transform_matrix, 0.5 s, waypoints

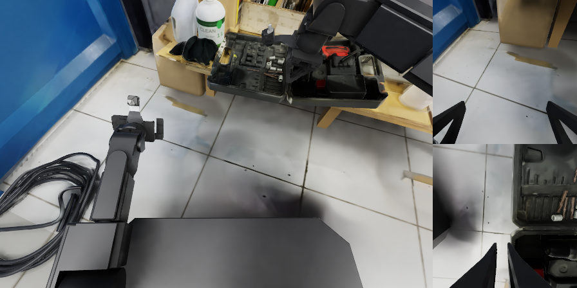R 624 -169 126, 3 10 -99, 97 -23 0, 12. L 607 268 -38, 84 9 -53, 1 -99 -15, 99. Base. Camera 220 26 478, 50 0 -87, 0 -100 0
right matrix: 0.230 0.973 0.028 0.624 0.967 -0.232 0.105 -0.169 0.109 0.003 -0.994 0.126; gripper: 0.012
left matrix: 0.536 0.008 0.844 0.607 -0.119 -0.989 0.085 0.268 0.835 -0.146 -0.530 -0.038; gripper: 0.099
base: 0.000 0.000 0.000

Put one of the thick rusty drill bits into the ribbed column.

right matrix: 0.230 0.973 0.029 0.624 0.967 -0.232 0.105 -0.169 0.109 0.003 -0.994 0.126
base: 0.023 0.008 0.000
